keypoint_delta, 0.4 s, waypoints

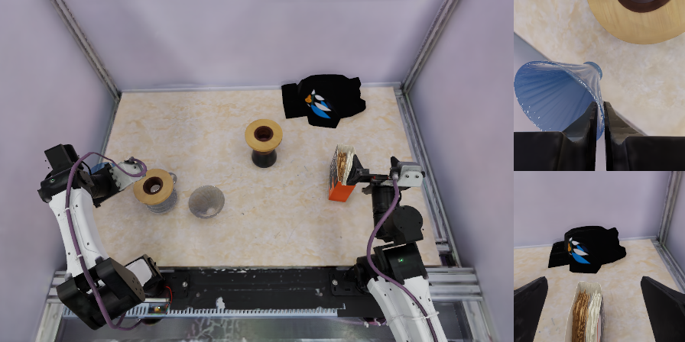R 265 670 401, 5 -19 98, 100 7 -3, 91. L -447 781 388, 8 86 51, 46 42 -78, 5. Camera 955, -3 87 49, 100 4 0

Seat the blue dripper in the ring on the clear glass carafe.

R500500500500500500500500500 L559460501486501500487507490
